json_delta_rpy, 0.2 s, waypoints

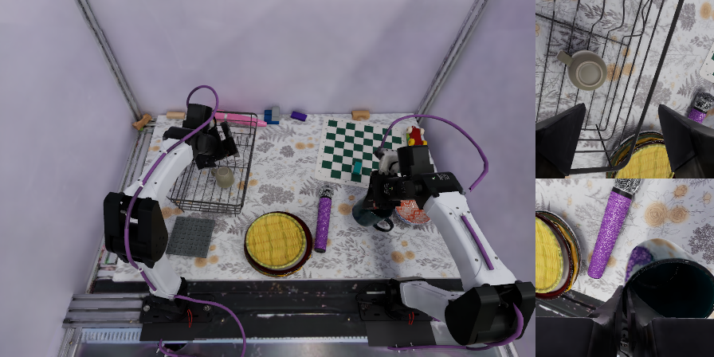R 240 -227 178, 46 36 -81, 18 -93 -31, 6. L 408 183 176, 58 -22 -79, 18 -91 38, 80. Camera -185 50 917, 57 0 -82, -1 -100 0

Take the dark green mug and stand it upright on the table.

{"right": {"position": {"x": -40.3, "y": -49.7, "z": -50.0}, "rotation": {"roll": -16.0, "pitch": 4.2, "yaw": -0.5}, "grip": 0.00}, "left": {"position": {"x": 12.1, "y": 15.9, "z": -18.0}, "rotation": {"roll": 14.5, "pitch": 8.2, "yaw": 4.7}, "grip": 0.93}}
